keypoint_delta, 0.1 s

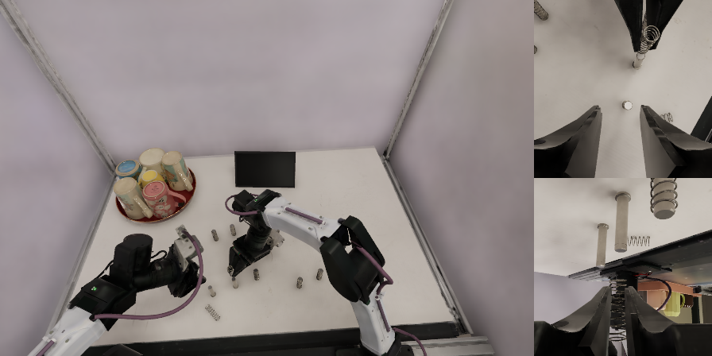R -112 759 328, -36 89 -27, 67 4 -74, 14. L -198 709 299, 68 57 45, 56 -2 -83, 36. Camera 859, -2 75 66, 100 3 0

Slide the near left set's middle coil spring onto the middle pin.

R500511502506496478486492497 L534488506498498512486497514
